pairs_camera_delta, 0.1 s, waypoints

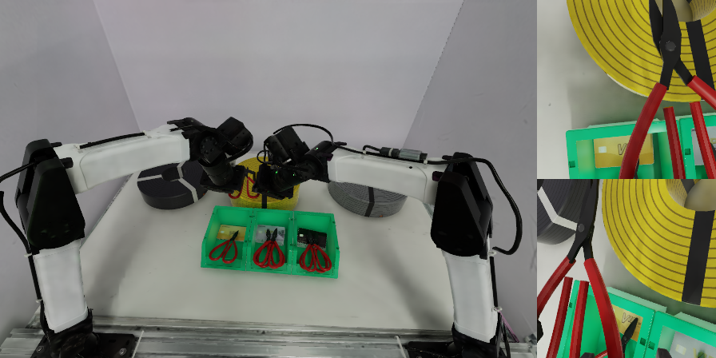R -24 30 718, -53 28 80, 84 30 45, 32. L -106 26 712, 8 40 91, 98 13 -14, 8. Camera 662, 1 -76 -65

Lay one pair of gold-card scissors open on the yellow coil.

R: position x=-2 y=-1 z=+3 rotation rx=+0.7 ry=+0.1 rz=-0.1 grip=-1 | L: position x=+0 y=+0 z=+0 rotation rx=-0.3 ry=+0.1 rz=-0.7 grip=-8
